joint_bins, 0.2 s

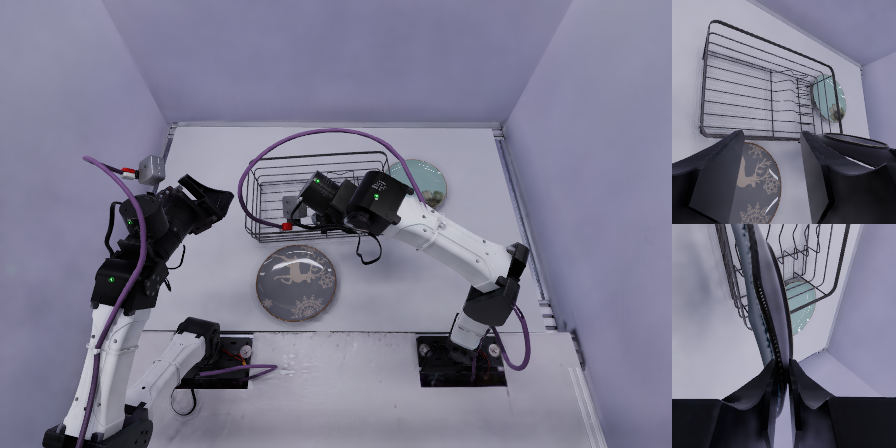R joints 63 97 113 -79 28 -39, 241 -42 302, 60 14 -79, 79 6 61, 6. L joints -12 40 61 -39 2 -39, 238 233 333, 92 -23 -31, 1 -79 61, 45. Camera -177 -7 962, 49 0 -87, 0 -100 0

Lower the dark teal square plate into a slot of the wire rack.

128 128 129 127 128 129 2 127 128 128 128 127 127 127
